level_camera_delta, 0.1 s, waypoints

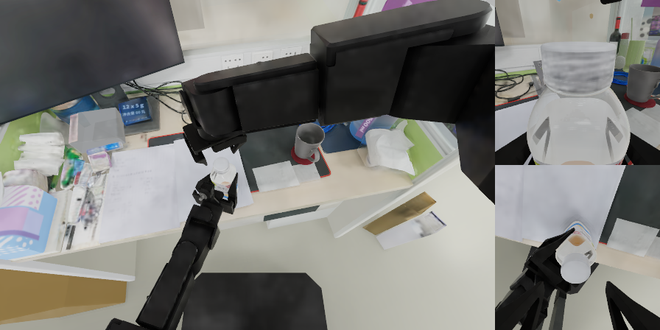R -66 412 268, 0 100 0, 88 0 47, 64. L -60 523 276, 31 -1 95, 95 0 -31, 55. Base. Camera 629, 0 86 50, 100 0 0

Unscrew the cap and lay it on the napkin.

R500520500500500502502 L500500500500500500460 B500500500
